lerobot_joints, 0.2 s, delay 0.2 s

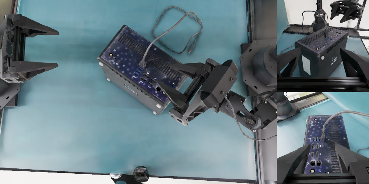R joints 40 -7 29 104 -72 -72, -76 -87 270, 59 73 -34, 77 -63 -1, 44. L joints -1 -55 68 -2 -9 2, -5 177 295, -1 -100 -6, -100 1 2, 73. Camera -221 -12 819, 20 -1 -98, -4 -100 0
{"right_j1.pos": 40.3, "right_j2.pos": -6.9, "right_j3.pos": 29.1, "right_j4.pos": 104.2, "right_j5.pos": -72.2, "right_j6.pos": -72.3, "right_grip.pos": 60, "left_j1.pos": -1.3, "left_j2.pos": -54.8, "left_j3.pos": 67.8, "left_j4.pos": -2.1, "left_j5.pos": -9.0, "left_j6.pos": 1.5, "left_grip.pos": 100}

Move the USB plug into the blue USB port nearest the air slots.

{"done": true}
